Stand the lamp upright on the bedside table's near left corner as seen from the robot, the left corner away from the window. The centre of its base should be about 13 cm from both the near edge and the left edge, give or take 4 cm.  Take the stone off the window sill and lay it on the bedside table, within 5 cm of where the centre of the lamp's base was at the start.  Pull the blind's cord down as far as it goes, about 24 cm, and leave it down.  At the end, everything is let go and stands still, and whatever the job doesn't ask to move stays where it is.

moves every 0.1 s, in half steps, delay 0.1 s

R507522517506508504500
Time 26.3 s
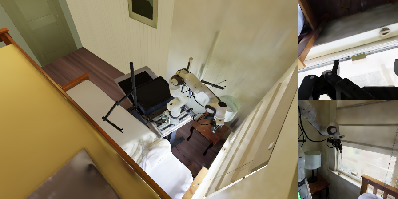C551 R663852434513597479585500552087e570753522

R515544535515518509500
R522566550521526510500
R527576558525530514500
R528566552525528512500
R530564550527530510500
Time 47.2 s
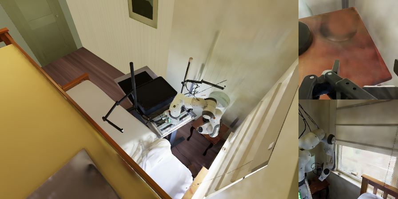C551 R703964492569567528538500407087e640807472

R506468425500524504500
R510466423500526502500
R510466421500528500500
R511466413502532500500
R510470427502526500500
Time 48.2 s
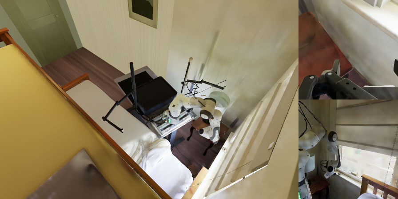C551 R704956462572569506508500400087e635800467

R520470416502528498500
R521470410502530500500
R518472422502526500500
R519472428500524498500
R517476440502522498500
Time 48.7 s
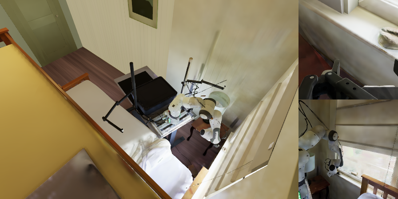C551 R706952448573569495493500400087e632799465

R516478447502520498500
R514480453502518500500
R513482457500516500500
R513484463500514500500
R514484469500512498500
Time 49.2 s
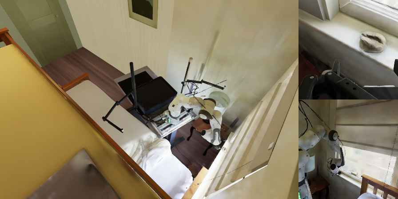C551 R707950439572568488484500401087e632798464

R512484473502510498500
R512486473502510500500
R512486471502510500500e505496512
R512486475500510500500e507496513
R511488483500508500500
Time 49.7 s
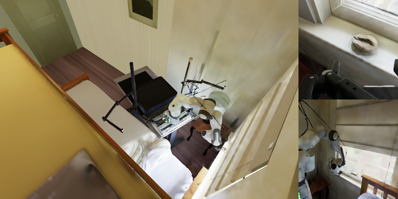C551 R707949435572568486480500402087e631798464

R512488493
R512490497
R512488497
R512488495
R510490495
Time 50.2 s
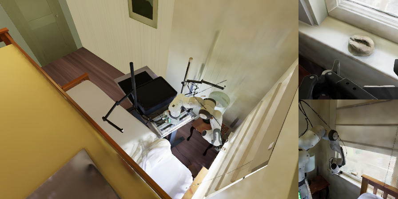C551 R708949434571568484478500402087e632798465

R508492497
R504496500
R500500500
R498504498
R498504498
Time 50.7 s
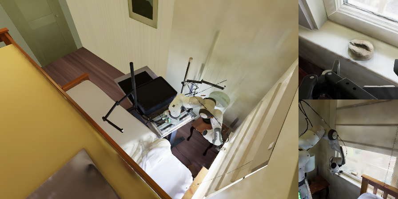C551 R709947434571568483477500403087e632798466

R498504500
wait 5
R520524496
R538542493
R551554490
R548550492
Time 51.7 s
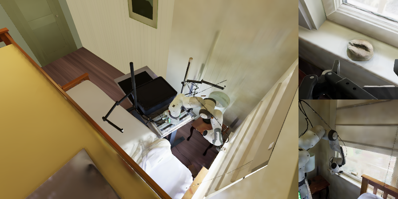C551 R711949433571568483477500403087e633799466

R546548492
R541542491
R537536489
R535532489
R529530490
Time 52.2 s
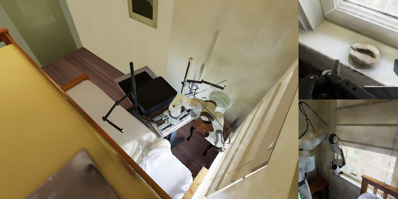C551 R717956432571568484477500403087e637808466

R527526492e519536511
R525524492e519532511
R524524494
R522522494
R517520493
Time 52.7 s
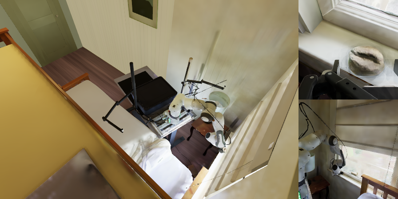C551 R721959432571568483477501403087e639812466

R511516491
R507512491
R505508492
R506506494
R506506496
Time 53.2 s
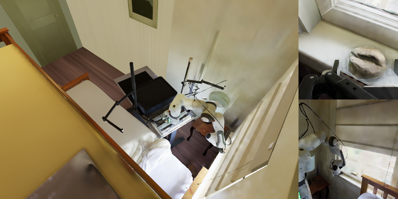C551 R722960431571568483477500403087e640814467

R504504500
R502504502
hold
hold
hold
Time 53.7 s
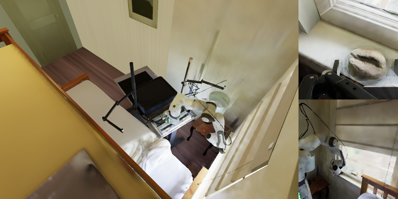C551 R723961431571568483477500403087e640815467

hold
hold
hold
R500498500500498498460
R500498500500498498460
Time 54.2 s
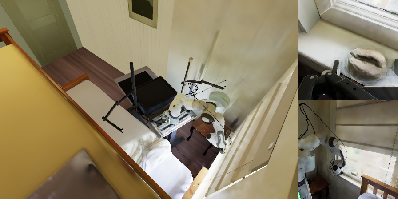C551 R723961431571569483477500403086e640815467

R500498500500500498460
R500498498500500498460
R498498500502500498460
R498500500502500498460
R498500500502500498460
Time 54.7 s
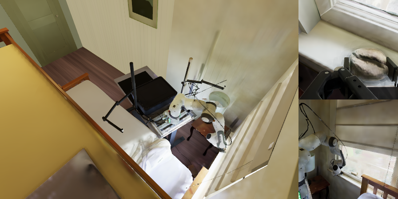C551 R723961430571568484478500403059e640815467

R498500502500500498460
hold
hold
hold
hold
hold
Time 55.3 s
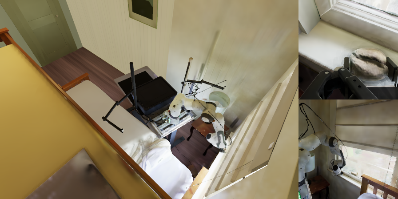C551 R723961430572568484478500403059e640815467

hold
hold
hold
hold
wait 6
R495474508500494500490
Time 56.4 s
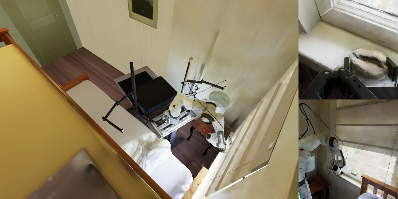C551 R723961430572568484478500402059e640815466

R489446515500486500490
R489434541500478498490
R494422559500472496490
R499420562500472494490
R502444574499470492490
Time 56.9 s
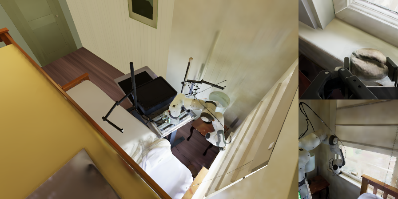C551 R720957437573568491487501401059e638810466

R504466580499470492490
R505488586499470492490
R507492562498478494490
R511498561498478494490
R515502563498474494490
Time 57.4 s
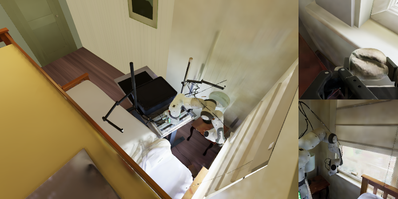C551 R719955453575566504503502400059e638806468

R518508575498470494490
R516506557498478496490
R519514561498478496490
R521518565500476494490
R524522574500472494490
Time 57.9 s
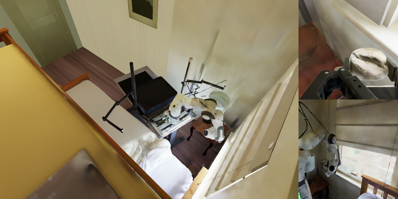C551 R719958467575565514517501401059e639807470

R522518554500476494490
R524522556500476496490
R529526560498476494490
R535530569498474494490
R534526552498480494490
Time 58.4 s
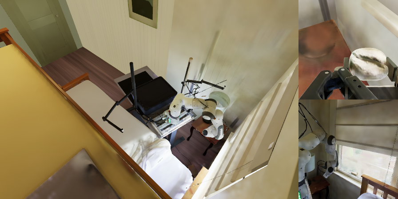C551 R720962482573563526532502405059e642811472

R536530555498480496490
R538534557498478496490
R541538565500476494490
R538530547500482496490
R540536551500482496490
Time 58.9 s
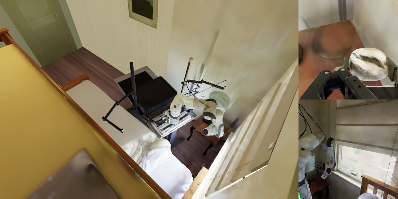C551 R722967494571562534542502409059e645816476

R542538555498480496490
R545542565498478496490
R540536549498482496490
R542540553500480496490
R542542555500480496490
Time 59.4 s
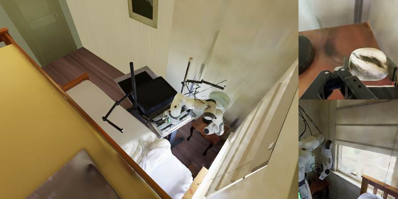C551 R724973507567561542552501415059e648823480

R547546563500478496490
R542538547500484498490
R542542553500484500490
R544544557500482500490
R547548567500480500490
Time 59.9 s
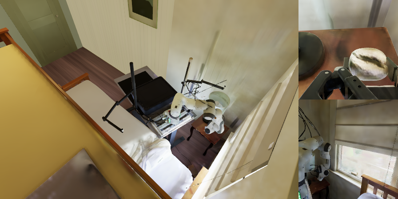C551 R728978519564559550562500422059e651831486

R544542549500484502490
R544550551500484502490
R546556551500484502490
R550564554498482500490
R552574552498486500490
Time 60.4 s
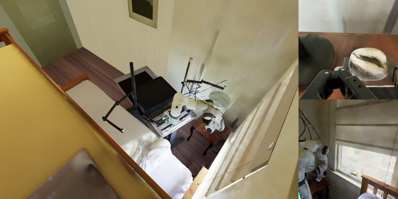C551 R732986533557557559571501430059e652842493

R552578546496490502490
R549576534496494502490
R543558515494498502490
R542552505494500502490
R540544499494500502490
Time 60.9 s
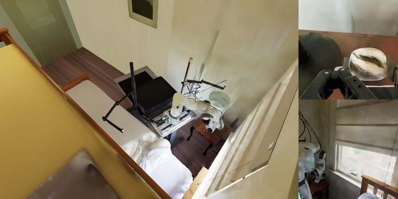C551 R735995542555556562574501433059e651854500

R540540497494500502490
R536538497494498502490
R532534498494498502490
R528530496494498502490
R526528494494500502490
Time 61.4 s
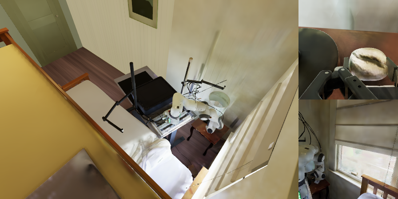C551 R738999543555556562574501433059e649862504

R523528492494500502490e483544537
R523528490494498502490e485536563
R524520494494498502490
R526508504
R527502512
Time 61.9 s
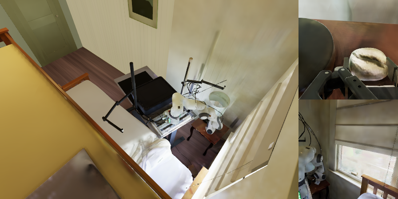C551 R738999541555558561574501433059e647866509

R523500508
R522500502
R522500498
R520500500
R516500505
